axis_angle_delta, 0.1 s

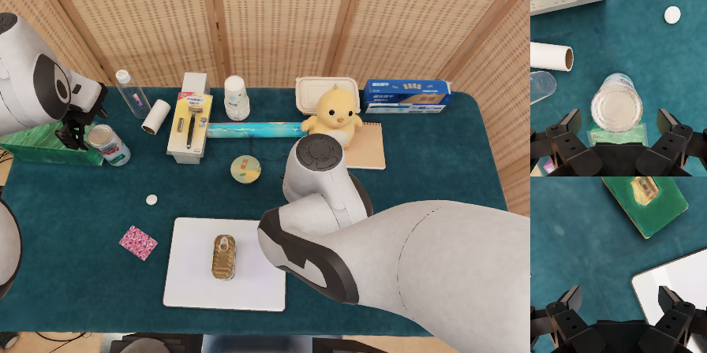R 381 -77 99, 2 0 -100, -93 36 -2, 85. L 534 435 147, -1 0 -100, -98 18 1, 85. Camera 157 -3 856, 37 1 -93, 6 -100 1

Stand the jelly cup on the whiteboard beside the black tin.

right position: 3.9 5.2 -1.5; rotation: 0.04 0.11 -0.99 13.1; gripper: 8.5
left position: 0.0 0.0 0.0
